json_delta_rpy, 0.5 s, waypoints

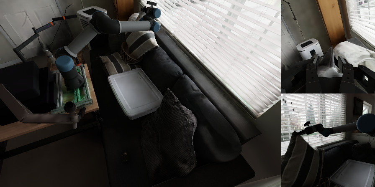R 830 452 659, 1 98 -21, 95 -7 -29, 40. Camera 202 -972 1180, 24 60 -76, 92 -38 -1

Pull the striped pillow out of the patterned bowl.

{"arm": {"position": {"x": 0.2, "y": 0.1, "z": 0.0}, "rotation": {"roll": 0.1, "pitch": 0.0, "yaw": 0.0}, "grip": 0.00}}
